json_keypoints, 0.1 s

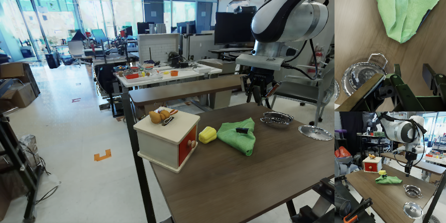R 703 -70 93, 1 3 -100, 93 37 2, 39. Camera 269 454 353, 84 -30 -45, -35 -93 -3
{"arm": {"points": [701.6, -73.4, 212.6, 675.2, -80.5, 92.1, 729.9, -58.8, 93.3]}}

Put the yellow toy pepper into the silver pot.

{"arm": {"points": [682.5, 5.0, 222.2, 645.4, 3.4, 102.8, 711.6, 27.2, 102.7]}}
